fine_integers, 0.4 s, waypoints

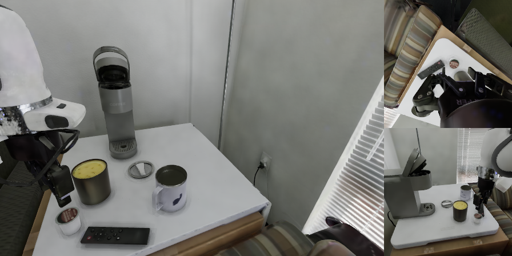R 498 85 123, -1 0 -100, -1 100 0, 72. Camera 408 -302 442, 77 46 -45, 54 -84 5
49772,8473,12333,151,-31285,15,7187

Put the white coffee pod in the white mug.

50297,8774,4671,-36,-31417,-19,7176
